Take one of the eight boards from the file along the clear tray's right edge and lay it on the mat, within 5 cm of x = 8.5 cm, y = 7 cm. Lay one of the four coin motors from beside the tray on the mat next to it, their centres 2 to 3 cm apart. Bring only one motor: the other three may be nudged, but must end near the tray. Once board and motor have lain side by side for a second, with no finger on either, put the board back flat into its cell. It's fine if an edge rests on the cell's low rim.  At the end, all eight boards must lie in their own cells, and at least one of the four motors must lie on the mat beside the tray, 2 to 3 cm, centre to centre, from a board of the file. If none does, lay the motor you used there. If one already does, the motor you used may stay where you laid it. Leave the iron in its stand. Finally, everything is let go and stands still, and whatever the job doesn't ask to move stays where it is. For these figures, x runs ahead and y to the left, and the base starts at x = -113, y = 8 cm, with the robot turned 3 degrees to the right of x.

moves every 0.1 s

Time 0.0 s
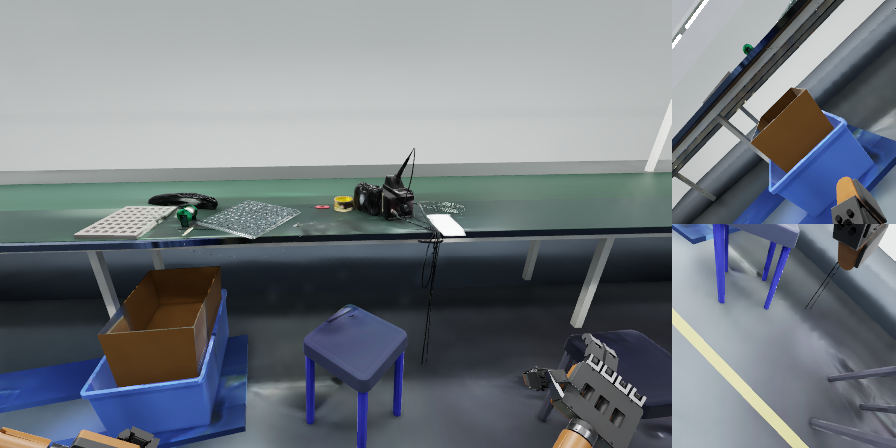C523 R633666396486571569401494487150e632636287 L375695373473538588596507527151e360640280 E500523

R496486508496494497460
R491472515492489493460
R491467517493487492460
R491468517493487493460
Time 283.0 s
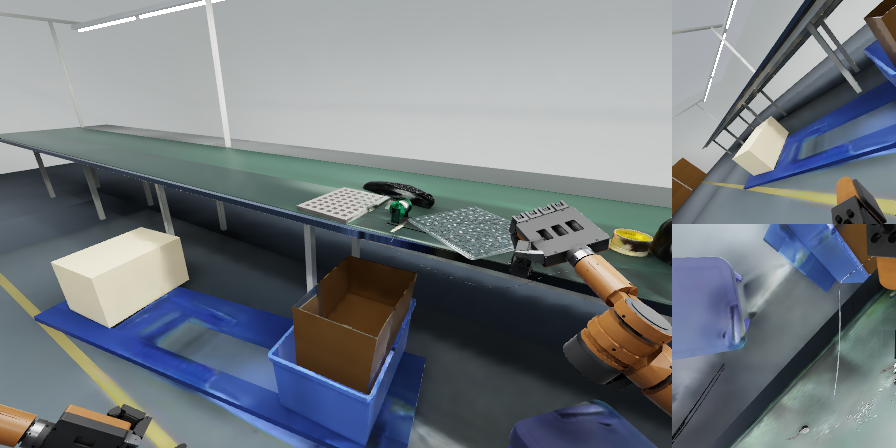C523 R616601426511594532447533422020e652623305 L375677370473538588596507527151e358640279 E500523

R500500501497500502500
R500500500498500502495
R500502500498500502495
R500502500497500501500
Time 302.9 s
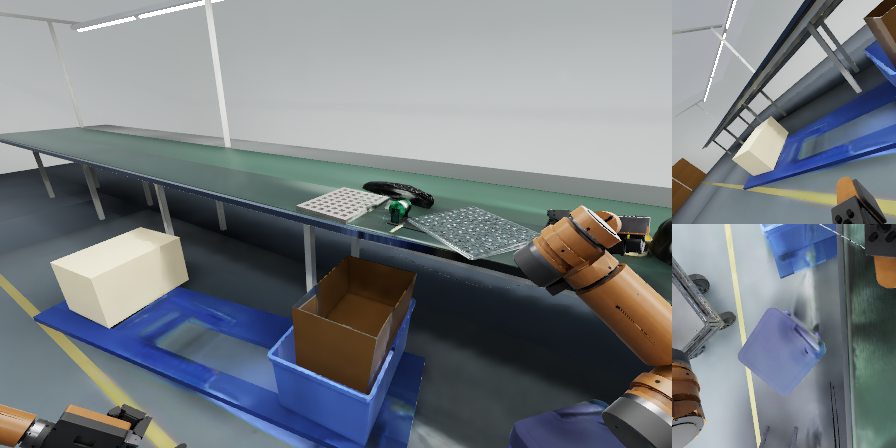C523 R645600415489599492402488487030e631602332 L375677370473538588596507527151e358640279 E500523

R496500503
R497500503
R497499502
R497499502
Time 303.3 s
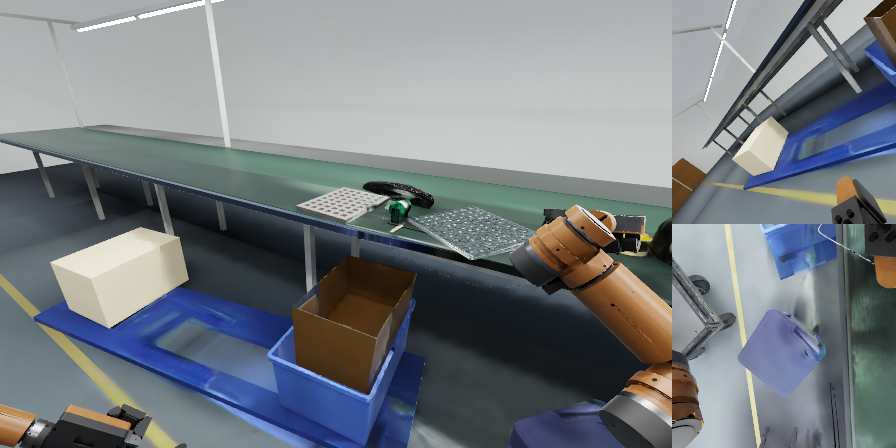C523 R643600416489599492402488487030e630602332 L375677370473538588596507527151e358640279 E500523

R498500501
R499500501
R498500502
R498500502
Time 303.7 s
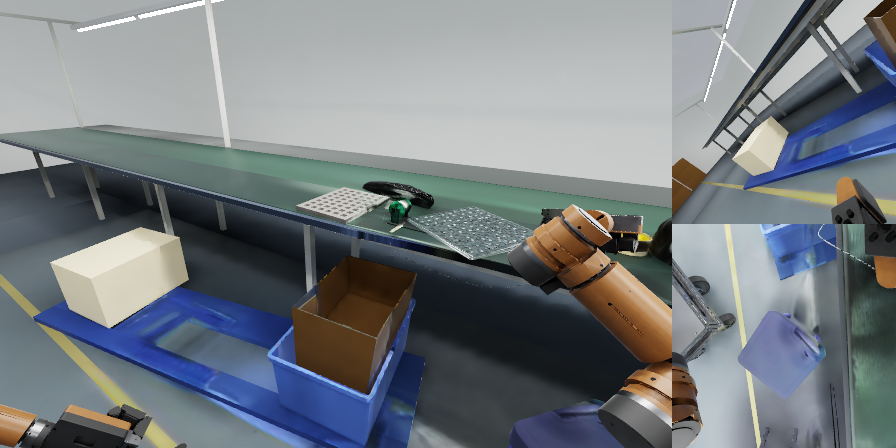C523 R643601417489599492402488487030e630601333 L375677370473538588596507527151e358640279 E500523

R498499501
R498499501
R498500502
R498500502
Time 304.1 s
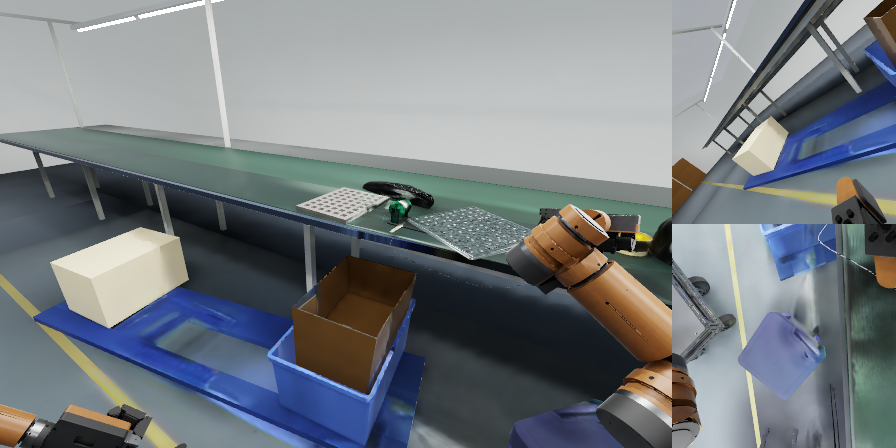C523 R642601417489599492402488487030e629601333 L375677370473538588596507527151e358640279 E500523

R498499501e503496502
R498499501e504496502
R499499502
hold
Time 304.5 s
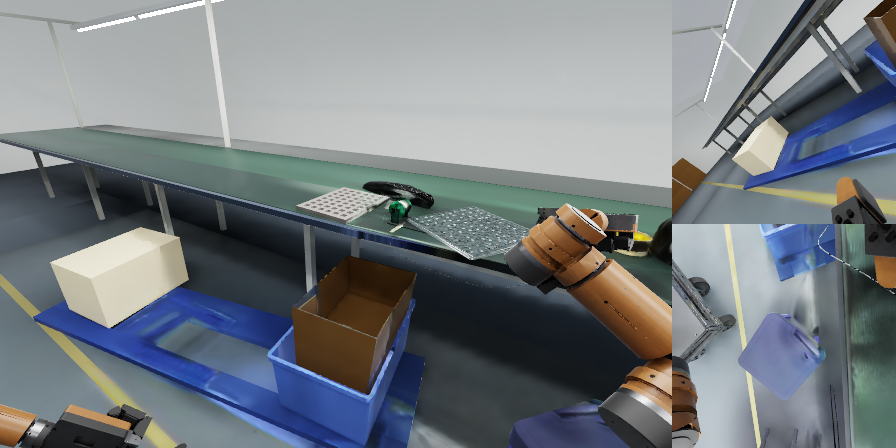C523 R641600418489599492402488487030e630600333 L375677370473538588596507527151e358640279 E500523

hold
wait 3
R498500502500495501500
R496500503500490501500
R493500504500488500500
